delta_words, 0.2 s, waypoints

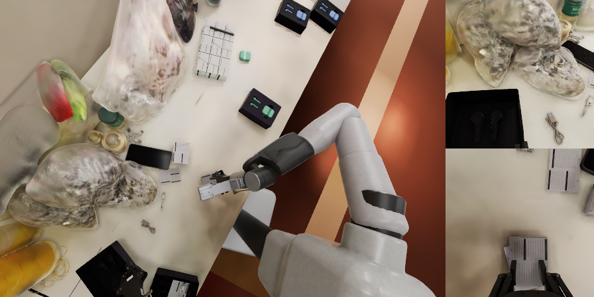R 113 725 -53, -37 92 -11, -24 2 97, 30. L -179 681 -315, -40 70 59, 80 -4 60, 2. Camera 782, 20 97 12, 98 -20 0

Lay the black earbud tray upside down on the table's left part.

R down 1 away 6 tipaway 1 close 1 L left 3 down 20 away 2 tipnear 2 tipleft 1 close 2
